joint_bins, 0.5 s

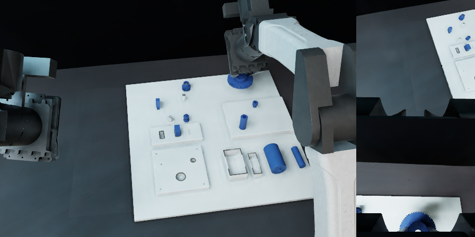R joints 1 128 105 -28 1 0, 550 -248 62, 63 0 -78, 0 -100 1, 30. L joints -16 73 67 -46 0 0, 297 169 178, 59 -16 -79, -26 -97 0, 30. Camera -112 -3 708, 64 -9 -76, -15 -99 -2

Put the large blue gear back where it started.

123 145 135 136 129 129 62 128 128 128 128 128 128 102
